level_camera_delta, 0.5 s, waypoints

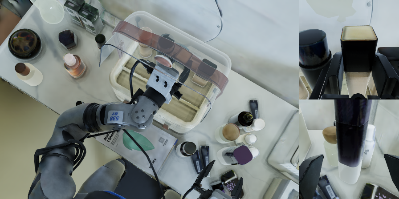R 194 758 -31, 54 16 83, 84 -1 -55, 76. L 77 634 225, 59 12 80, 80 -1 -59, 31. Camera 863, 0 98 21, 100 0 0

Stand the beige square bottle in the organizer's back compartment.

R500500500500500500501 L512524514497491505487
